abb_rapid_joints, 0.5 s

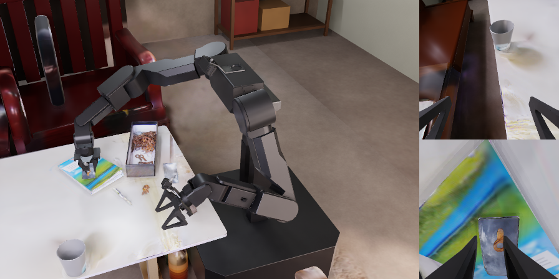R joints -72 22 100 -42 -58 53 51, 659 -207 48, -1 -2 -100, 99 -16 -1, 32. L joints -11 -17 10 129 12 -2 -61, 465 299 183, 85 7 -53, -1 -99 -15, 99. Torso joints 220. Base. Camera 653 1352 1214, -26 -78 -56, -95 32 0
T_ROB_R: MoveAbsJ [-72.1,21.6,100.4,-41.7,-57.5,52.6,50.9], vmax, fine, tool0;
T_ROB_R: g_MoveTo 31.9;
T_ROB_L: MoveAbsJ [-11.5,-17.1,10.1,129.0,12.3,-1.7,-60.9], vmax, fine, tool0;
T_ROB_L: g_MoveTo 98.9;
Set_torso [220.0];
Set_base [0.0,0.0,0.0];

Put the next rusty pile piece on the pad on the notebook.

T_ROB_R: MoveAbsJ [-71.2,27.5,98.3,-62.9,-64.8,34.1,62.8], vmax, fine, tool0;
T_ROB_R: g_MoveTo 45.5;
